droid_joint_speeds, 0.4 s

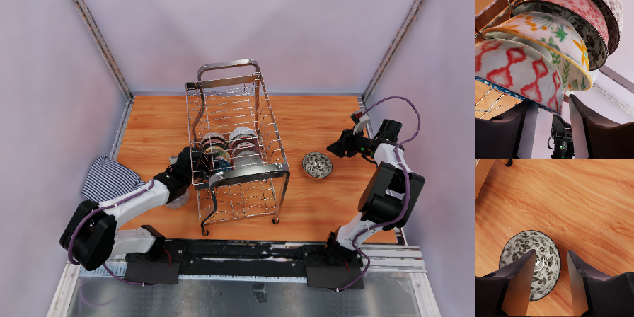R joints -25 95 61 -22 -56 -32, 378 -337 125, 63 62 -46, 55 -78 -29, 35. L joints -33 69 32 0 -12 -114, 306 106 131, 76 -26 -60, 63 7 77, 35. Camera -178 -5 961, 51 3 -86, 3 -100 -2

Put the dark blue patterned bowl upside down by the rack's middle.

[0.00, 0.00, 0.00, 0.00, 0.00, 0.00, 0.59, -0.01, 0.00, 0.01, -0.01, -0.01, 0.00, 1.00]
